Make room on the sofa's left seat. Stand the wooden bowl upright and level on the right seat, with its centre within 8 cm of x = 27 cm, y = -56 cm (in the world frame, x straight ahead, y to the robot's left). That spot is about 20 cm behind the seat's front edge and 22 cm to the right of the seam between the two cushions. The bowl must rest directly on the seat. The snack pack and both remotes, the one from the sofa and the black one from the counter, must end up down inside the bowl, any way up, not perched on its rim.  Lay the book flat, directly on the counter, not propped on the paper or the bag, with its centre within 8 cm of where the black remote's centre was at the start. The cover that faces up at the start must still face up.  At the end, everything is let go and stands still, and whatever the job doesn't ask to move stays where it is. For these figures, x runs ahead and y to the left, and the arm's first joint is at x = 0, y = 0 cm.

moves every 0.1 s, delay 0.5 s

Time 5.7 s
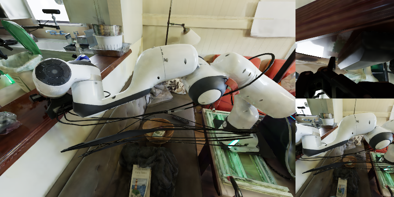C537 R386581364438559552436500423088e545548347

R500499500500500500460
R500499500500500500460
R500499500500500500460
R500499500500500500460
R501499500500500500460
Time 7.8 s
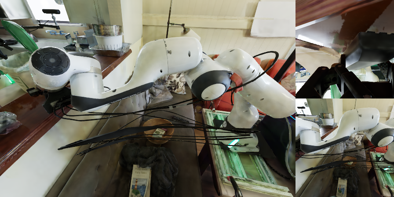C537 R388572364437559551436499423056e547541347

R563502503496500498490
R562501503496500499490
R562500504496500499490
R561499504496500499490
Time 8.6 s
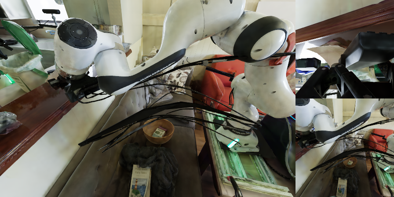C537 R414566364442566549437502423056e568511348

R528500503498500502490
R525499503498500503490
R521498503498501503490
R518498502498501503490
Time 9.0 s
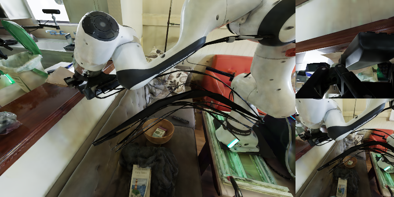C537 R427565365445568548437503423056e579502350

R515498502498501503490
R514497502498501503490
R513497503498501503490
R512497503498501503490
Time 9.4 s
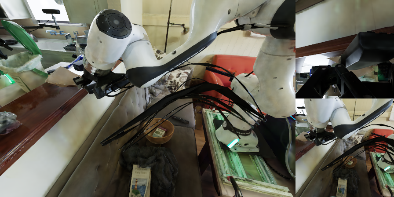C537 R435565365446570547437503422056e585499351

R509497502498501503490
R506498502498501504490
R504498502498501504490
R502498502498501504490
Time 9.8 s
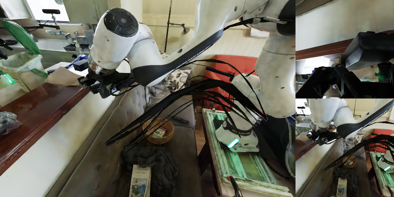C537 R438565365446570546437503422056e588497351

R502498502499501504490
R501497502499501504490
R501498502499501503490
R501498502
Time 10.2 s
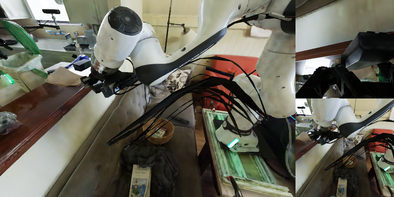C537 R440565365446571546437503422056e590496352

R501499502
hold
hold
hold
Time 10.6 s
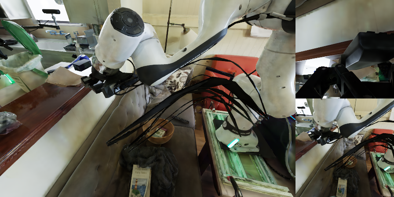C537 R441565365445570546437501423056e591496352

hold
hold
hold
Re499500500
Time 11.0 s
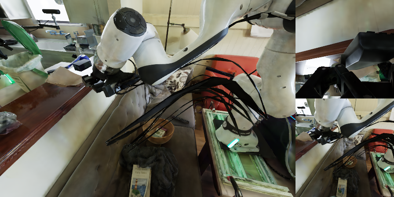C537 R441565366445570546436500423056e591495352

R499503501500499499490e498501500
R500506503501498497490e498501500
R501510505501497496490e496501501
R501515507502496493490e495502501
R501520509502494492490e493503502
R501524511502493490490e491504502
R502529513502492488490e489505503
R502532515502491487490e488505504
R502535516502489486490e486506504
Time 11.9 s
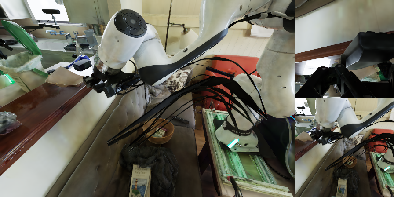C537 R442566366445570546437501422056e591495352

R503538516502488485490e486506505
R505541516502487484490e485507506
R506542517501487484490e484507507
R507544518500486483490e484508508
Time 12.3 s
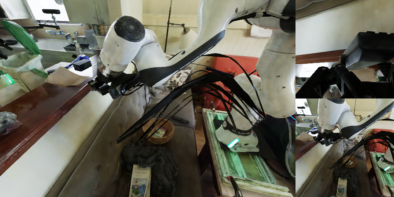C537 R444572370449573546442509419056e590496353

R508545519500485483490e484508509
R510547520500484483490e483509510
R511548520499483483490e483509511
R513549520498482483490e483509513
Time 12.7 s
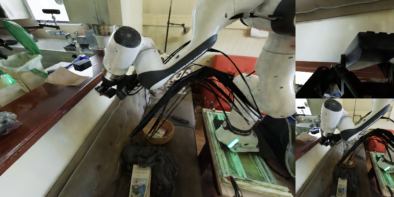C537 R446582376455578543452520415056e588497354

R514549521497481483490e483510514
R515550522496481484490e484510515
R517550522496481484490e484511516
R518550521495480485490e484511517
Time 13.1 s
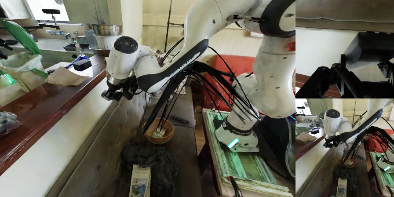C537 R450595383464584540468529410056e584499356

R519550520494479486490e485511518
R520550520493479487490e486512520
R522549520493479488490e486512521
R523548519492479489490e487512522
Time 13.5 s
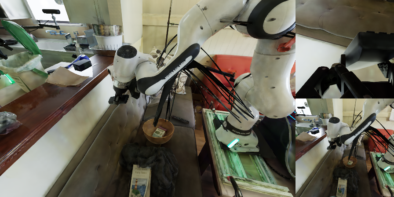C537 R456609390473590533490532406056e581501360

R523547518492479490490e488513522
R524546517491479492490e489513523
R524545516491480493490e490513524
R525544515490480494490e491513525
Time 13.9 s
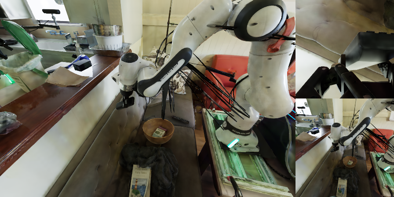C537 R464623398481595526513528405056e577504364

R525543515490480495490e492514526
R525542514490480497490e493514526
R525541512490481498490e494514526
R526539511490482499490e495514526
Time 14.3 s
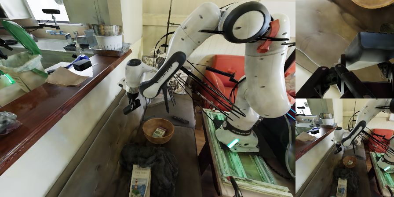C537 R473637405488598517535520409056e574507370

R526537509490482500490e496514526
R525535508490483501490e498513526
R524534507491483501490e499514526
R523532506491484502490e499514526
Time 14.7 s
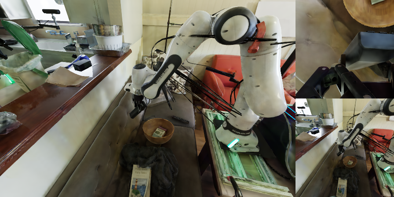C537 R483649411493599508554510416056e572510376

R523531505491485503490e500514526
R522529504491486504490e501513525
R521528503492486505490e502513525
R520526502493487505490e503513524
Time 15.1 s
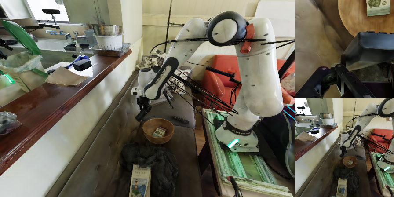C537 R493660415496600499568502427056e571513382

R518524501493488505490e504512523
R517522500493489505490e504512522
R515521499494490505490e504511521
R514519499494490506490e505511520
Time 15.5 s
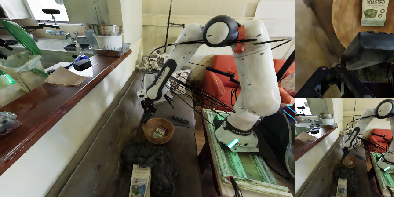C537 R503669418497600491579497438056e571516388

R512517498495491506490e505510519
R510516497495492506490e505509518
R508514497495494505490e505509516
R506512497496495505490e505508515
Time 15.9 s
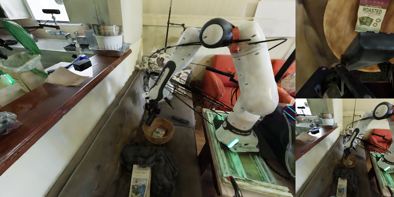C537 R511676420496599486586496449056e572519394

R504510497496495505490e505507513
R502508496497496505490e504506512
R500507496497497505490e504506510
R497505496497499504490e503505509
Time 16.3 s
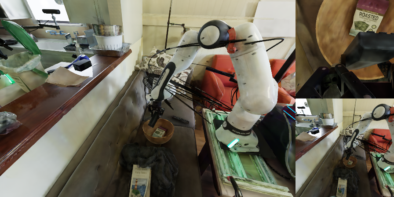C537 R517681420495598482590496458056e573521398

R495504496497500504490e503504508
R494502496498500503490
R493502496498500503490
R493502496498500503490
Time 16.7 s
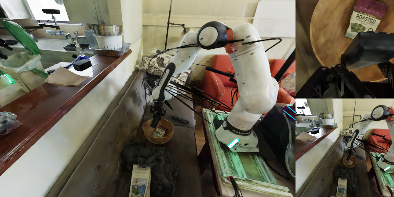C537 R521683421495598480593497463056e574522400

R493502496498500503490
R494502497498501503490
R496502499
R498502501
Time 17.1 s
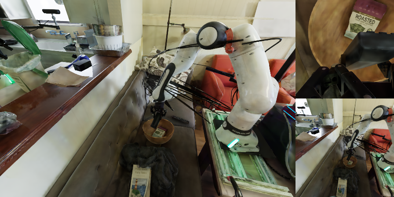C537 R521684420494598479593498464056e574522400

R498501502
R498500501
R497500500
R498500500
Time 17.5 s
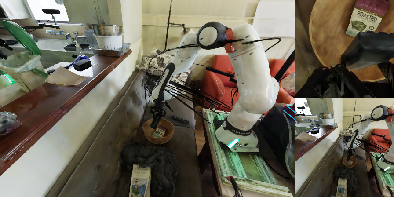C537 R520684419492597478593499464056e574523401

hold
hold
hold
hold
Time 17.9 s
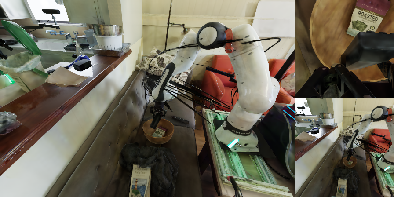C537 R520684419491597477593500463056e575523402

R501515501495503502490
R502529502490507505490
R502529503490506505490
R503537505488508506490
R500542505486510507490
R497533502488508506490
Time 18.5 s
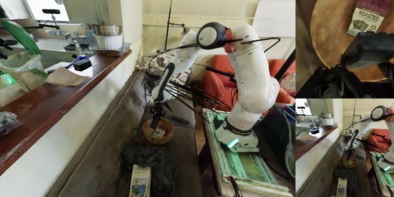C537 R519684419491597477593500463056e575524403

R496536501487508507490
R495537500487507507490
R494528498489505506490
R494528498492503504490
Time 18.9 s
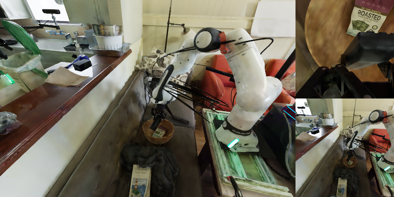C537 R521693420485594469590500456056e578531412

R494526498495501502490
R494524496497500501490
R495517496
R496515496
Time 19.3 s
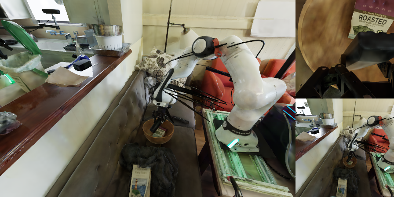C537 R522704421476589461585500448056e583543422

R497513497
R498512498
R499512498
R500512498
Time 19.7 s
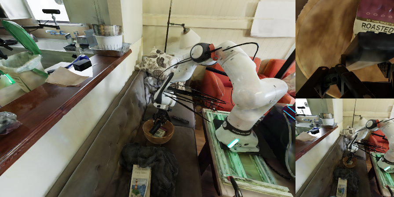C537 R522711422473587458584500445056e585552426

R500512497
R501512498
R501511498
R501508498
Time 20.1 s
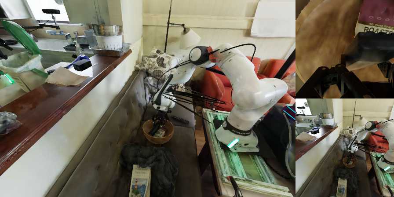C537 R521715422472586457583500445056e585557427

R502505499
R502503499
R502502499
R503502499
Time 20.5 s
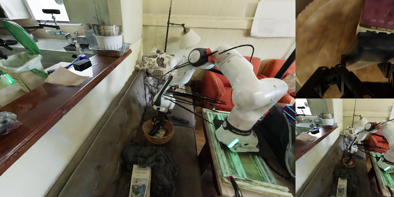C537 R520718421471586457583500445056e585559427

R503502499
R503501499
R502500499
hold
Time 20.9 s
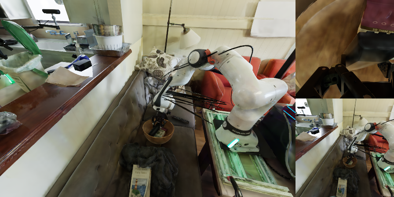C537 R520719421471585457583500445056e584561427

hold
hold
hold
hold
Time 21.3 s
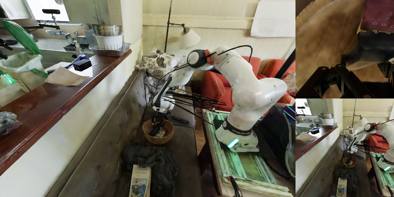C537 R520720421473586457585500447056e583561427

hold
hold
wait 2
R500498501500500500516
R500498501500500500516
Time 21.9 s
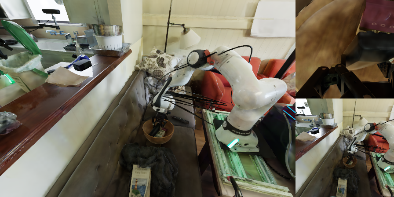C537 R521720421473586457585500447056e583561427

R500499501500500500516
R501499500500500500511
hold
hold
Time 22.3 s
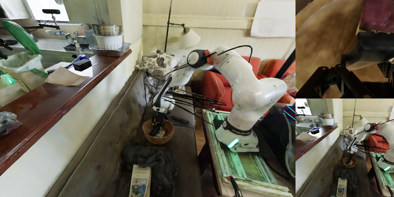C537 R521720421473586457584499446056e583561427

hold
hold
hold
hold
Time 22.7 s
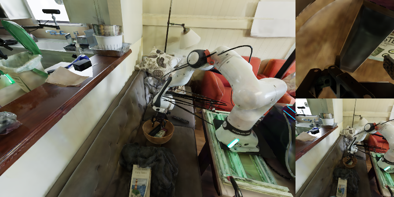C537 R520720421473586457584499446072e583561427

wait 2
R504477502
R508454505
R516442511500502499500
R524437515500505499500
R529450516501512496500
R532465513501518494500
R533481512501522492500
R534492515503524491500
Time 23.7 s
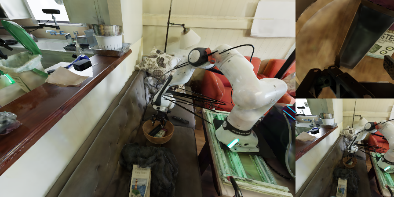C537 R521715423473586457584499447072e585556427

R536500519504525490500
R537502522505526490500
R537503523505526490500
R537502524505525490500
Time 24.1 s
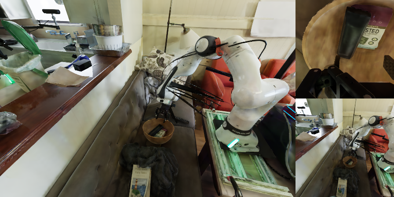C537 R530701429472587460578496437072e590542425

R537503525504525490500
R536504525504525490500
R535506525505526490500
R535507525505526490500
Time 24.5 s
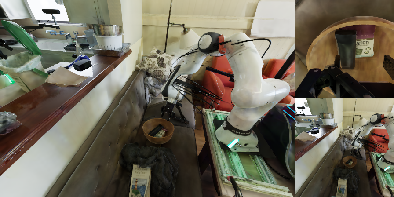C537 R541701434473591469559490420072e594538425

R536510525505525490500
R537513525504525490500
R526512518504518493500
R526517519504517492500
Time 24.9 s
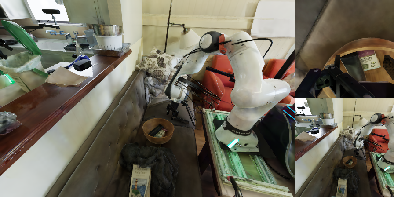C537 R553702441475594478536487408072e595537425

R527521521504518492500
R523522519504516493500
R525527522504517492500
R526530524504519491500
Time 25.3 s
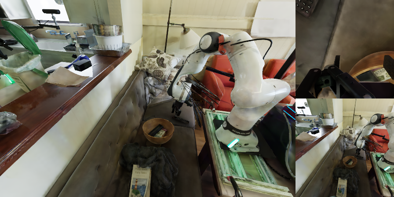C537 R565704448480597486511488401072e596537426

R522529522504516492500
R523531523505516491500
R522531522505516492500
R522530522505516492500
